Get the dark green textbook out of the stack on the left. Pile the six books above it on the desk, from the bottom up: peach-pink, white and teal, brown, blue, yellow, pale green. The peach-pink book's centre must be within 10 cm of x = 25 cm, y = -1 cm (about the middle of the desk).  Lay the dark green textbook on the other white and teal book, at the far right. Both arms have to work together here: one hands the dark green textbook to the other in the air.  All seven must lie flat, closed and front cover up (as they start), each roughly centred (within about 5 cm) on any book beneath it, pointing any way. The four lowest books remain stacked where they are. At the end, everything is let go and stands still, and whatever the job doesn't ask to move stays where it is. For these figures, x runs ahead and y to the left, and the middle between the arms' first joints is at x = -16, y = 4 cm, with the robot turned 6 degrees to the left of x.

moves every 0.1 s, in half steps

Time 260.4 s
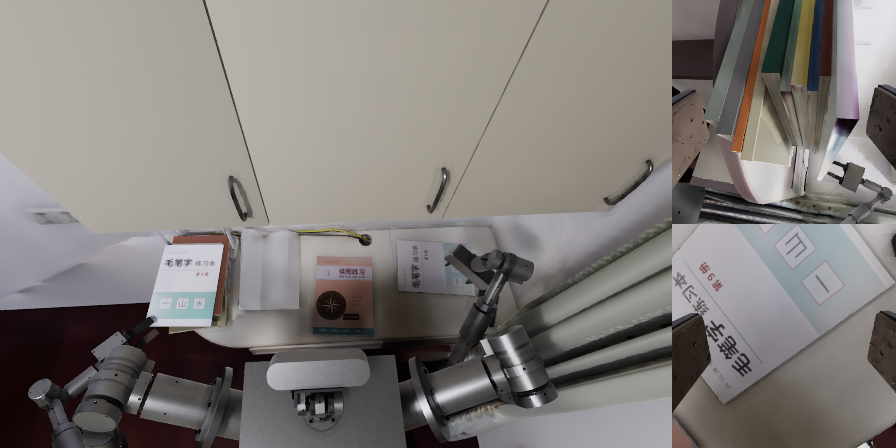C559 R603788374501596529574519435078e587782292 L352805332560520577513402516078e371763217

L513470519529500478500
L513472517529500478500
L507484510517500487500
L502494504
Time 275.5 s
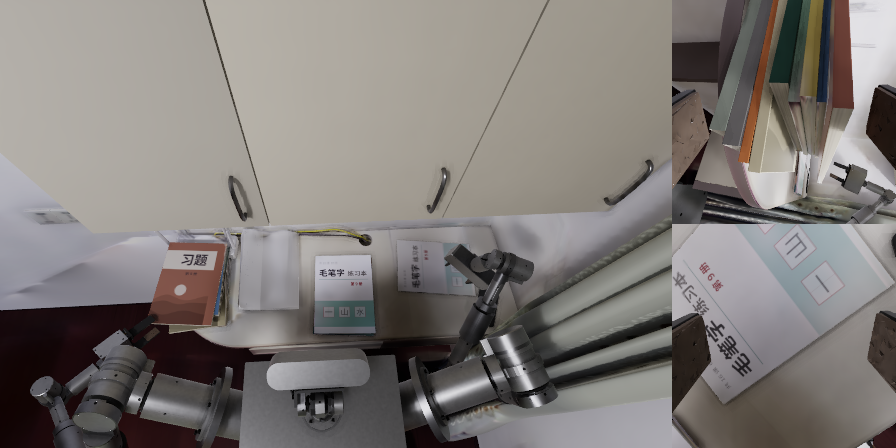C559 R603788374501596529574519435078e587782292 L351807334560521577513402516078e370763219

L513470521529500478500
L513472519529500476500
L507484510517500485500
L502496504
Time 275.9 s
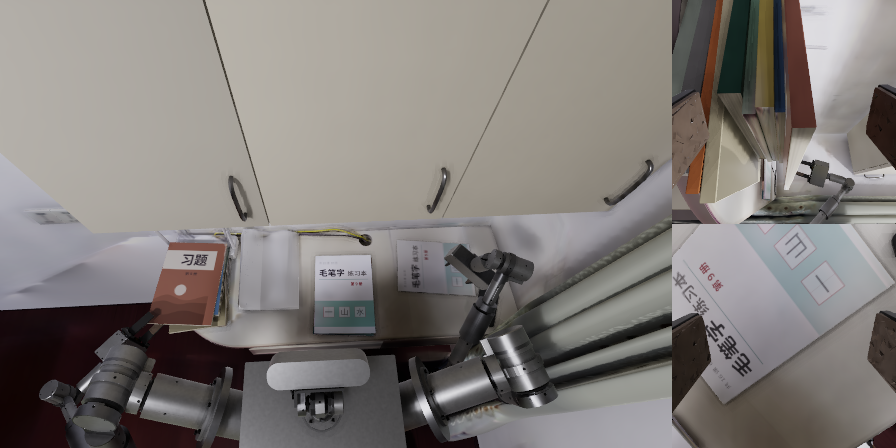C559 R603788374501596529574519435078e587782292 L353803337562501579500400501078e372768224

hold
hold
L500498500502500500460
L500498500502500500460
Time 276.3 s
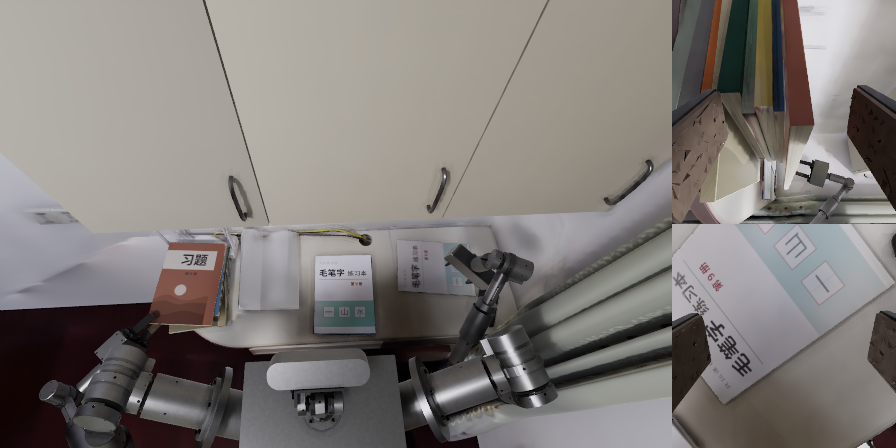C559 R603788374501596529574519435078e587782292 L353802336561500579500400500051e372768224

L500500500500500500460
L500500500500500500460
L500500500500500500472
L500498500500500500494
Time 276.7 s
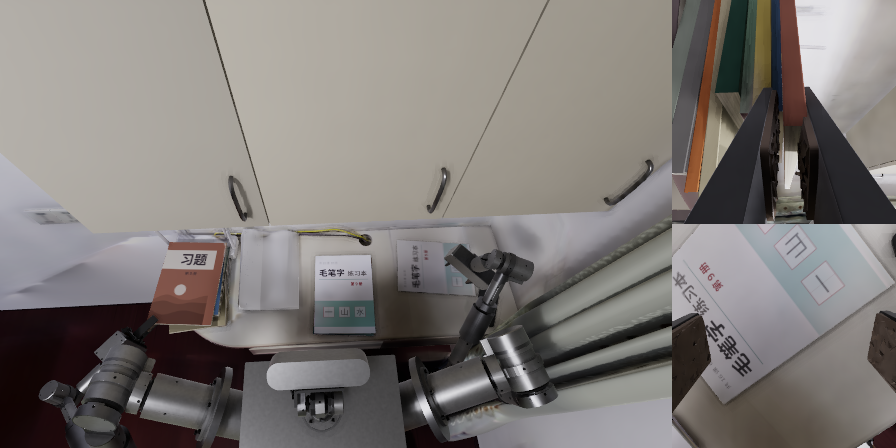C559 R603788374501596529574519435078e587782292 L353802336561500579500400500007e372768224

L500500500500500502493
L500500500500500500493
L512460499
L524420497
L553424491500508502493
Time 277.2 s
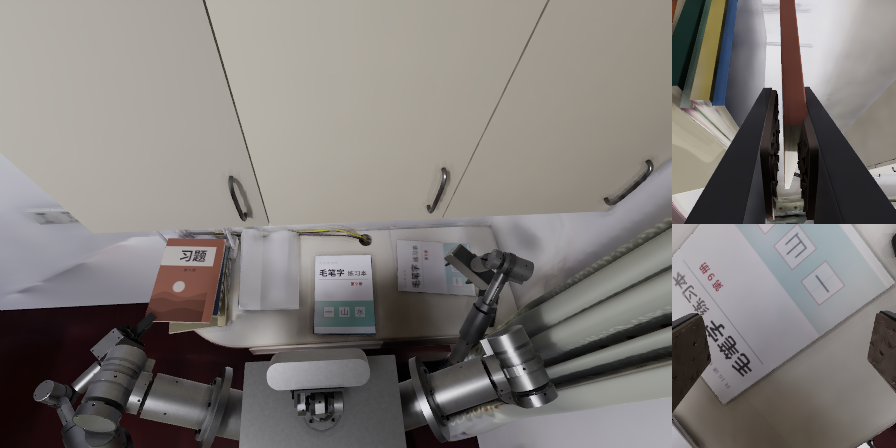C559 R603788374501596529574519435078e587782292 L357792336562501578501400501007e375766220

L577440486500516502493
L585442487500520500493
L583442487500520500493
L581442488502520500493
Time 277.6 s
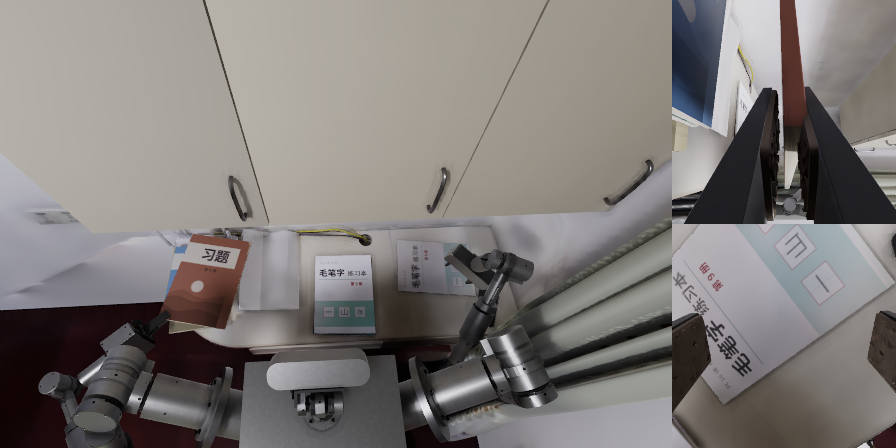C559 R603788374501596529574519435078e587782292 L374780334573501569501400501007e378763215

L581442488500520500493
L585438489500520500493
L583440489502518500493
L546468493502510500493
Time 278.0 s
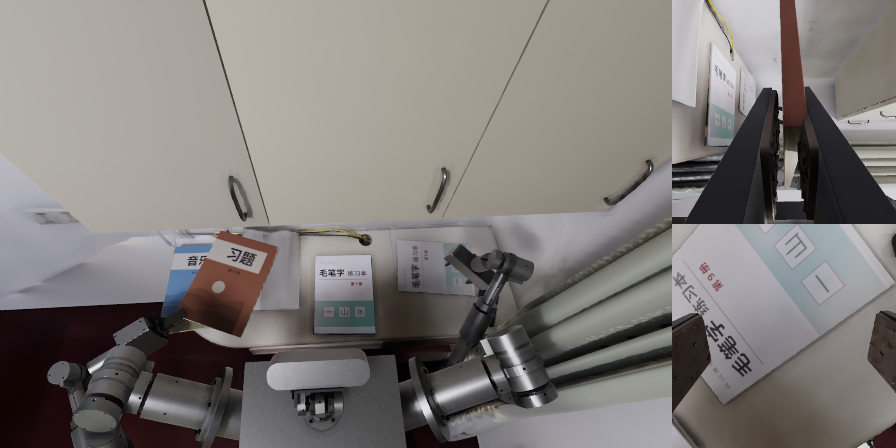C559 R603788374501596529574519435078e587782292 L392768331582501558501400500007e380761213

L514490497
L500498500
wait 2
L504500504e498500500
L513498513504498496494e500498498
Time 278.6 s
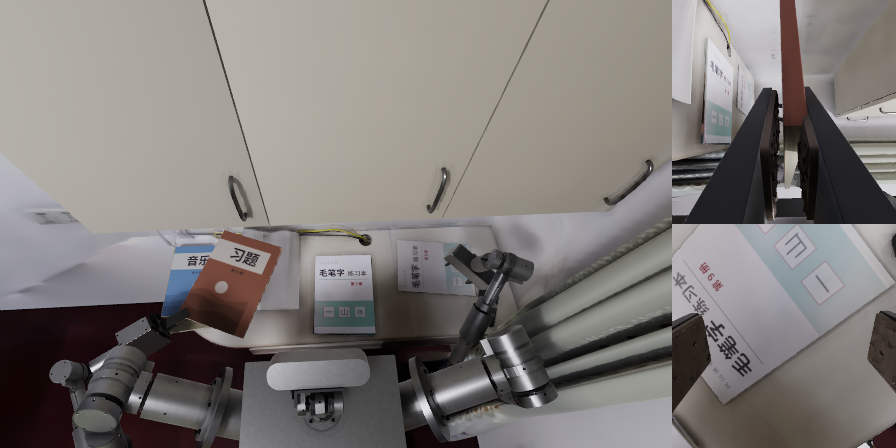C559 R603788374501596529574519435078e587782292 L393767332582500558501400499007e380761213

L525496521510496495493e502496496
L538496530514494493493e504496496
L550498539517490489493e506496494
L558502543517486487493e508494494
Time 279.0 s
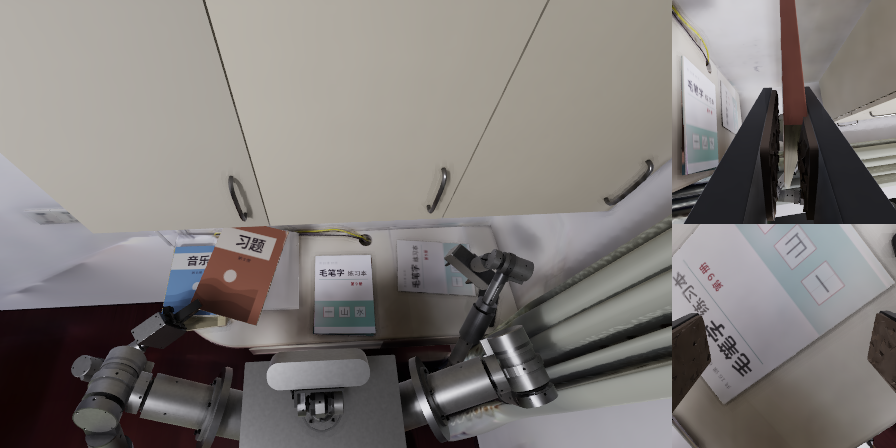C559 R603788374501596529574519435078e587782292 L402766339578488562495401486007e381760212

L564508546515482487493e510494495
L574516546511480487493e510494495
L580528544507478488493e512494495
L588538539500478492493e514494495
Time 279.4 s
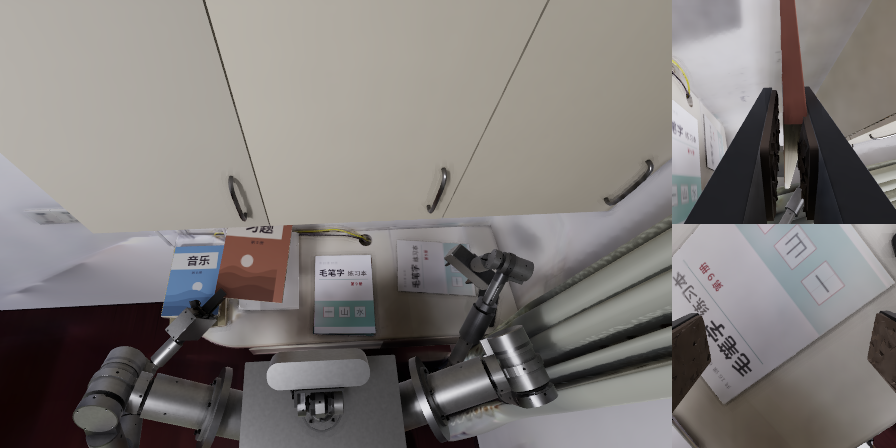C559 R603788374501596529574519435078e587782292 L418771349565477572490403478007e384759211

L600548532494478494493e516494495
L607562520488478497493e516492495
L618570507482484501493e518492495
L627574491478488505494e520494495
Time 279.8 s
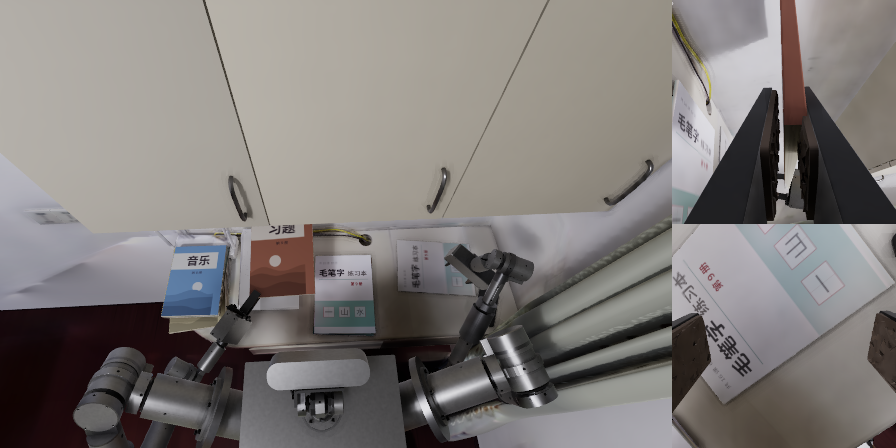C559 R603788374501596529574519435078e587782292 L442786352554485583494401486007e387757209

L634572475477492509494e520494495
L638570462475498511494e520494497
L633562451477504511494e520494497
L623552445479508511494e518496497
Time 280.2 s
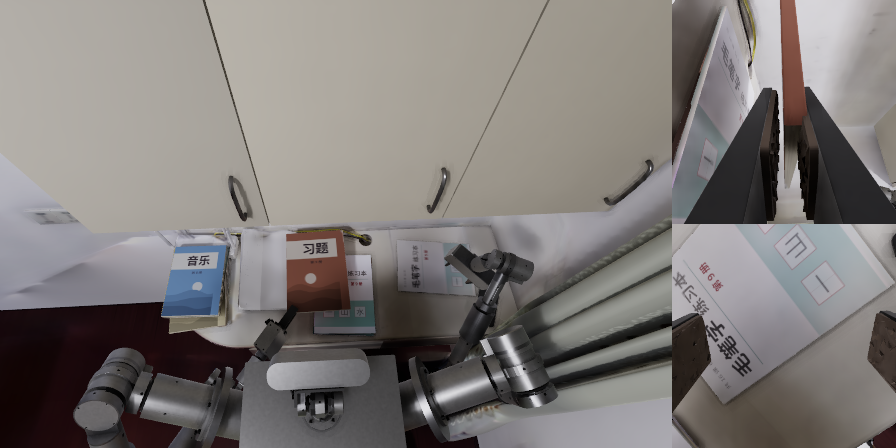C559 R603788374501596529574519435078e587782292 L470801344554504584502400503007e391756209

L609542444481510511494e516496497
L589530449485508509494e514496497
L568520458490508507494e510498499
L537510476494506504493e506498500
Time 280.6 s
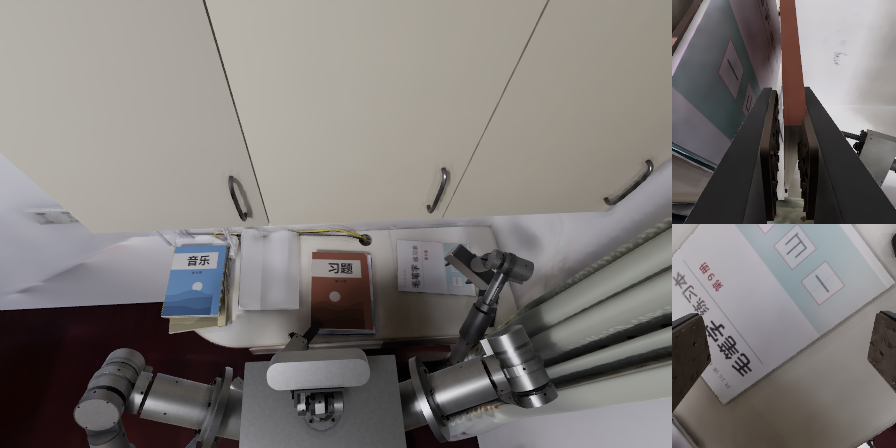C559 R603788374501596529574519435078e587782292 L487807334558516580509401512007e394755208

L515504491e502500500
hold
hold
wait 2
L502504502494500506540
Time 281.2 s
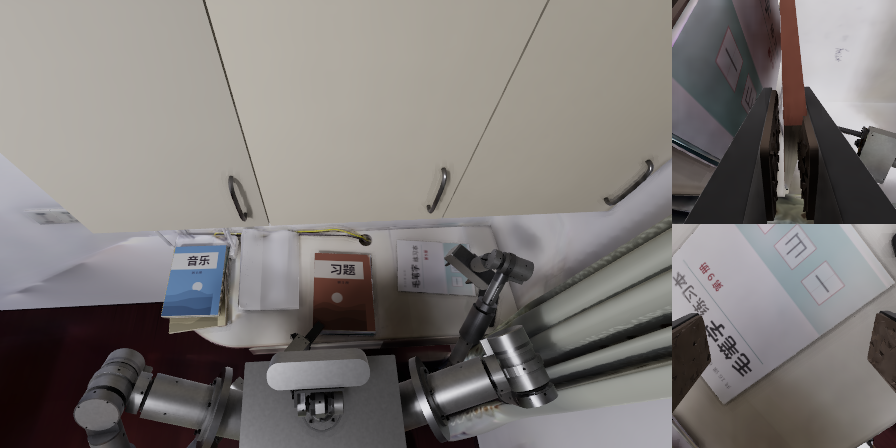C559 R603788374501596529574519435078e587782292 L488807333558517579510402514014e394755208

L504508504485500511540
L506508506481500513540
L506508506483500513533
L506506506483500513520
